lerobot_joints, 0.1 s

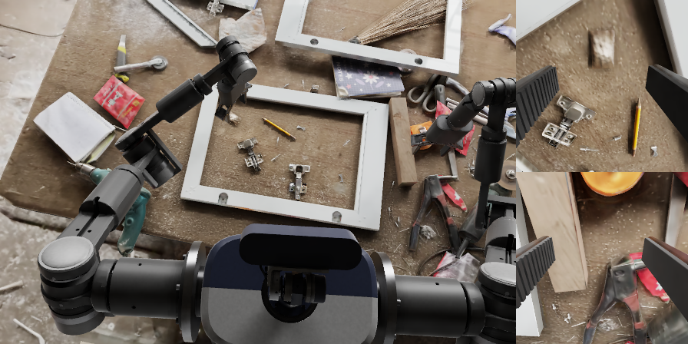R joints -58 63 89 -104 34 136 11, 450 -417 83, -4 0 -100, -1 -100 0, 75. L joints -139 -96 143 -75 -36 109 -114, 553 155 73, 0 0 -100, 84 -54 0, 73. Camera -41 46 1296, 31 2 -95, 6 -100 0
{"right_j1.pos": -58.0, "right_j2.pos": 63.4, "right_j3.pos": 89.0, "right_j4.pos": -103.7, "right_j5.pos": 33.6, "right_j6.pos": 135.6, "right_j7.pos": 11.3, "right_grip.pos": 100, "left_j1.pos": -139.3, "left_j2.pos": -95.9, "left_j3.pos": 142.6, "left_j4.pos": -74.5, "left_j5.pos": -36.4, "left_j6.pos": 108.7, "left_j7.pos": -113.7, "left_grip.pos": 98}

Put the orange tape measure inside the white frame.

{"right_j1.pos": -58.0, "right_j2.pos": 63.4, "right_j3.pos": 89.0, "right_j4.pos": -103.7, "right_j5.pos": 33.6, "right_j6.pos": 135.6, "right_j7.pos": 11.3, "right_grip.pos": 100, "left_j1.pos": -139.5, "left_j2.pos": -95.6, "left_j3.pos": 143.5, "left_j4.pos": -73.6, "left_j5.pos": -41.9, "left_j6.pos": 108.1, "left_j7.pos": -106.8, "left_grip.pos": 100}
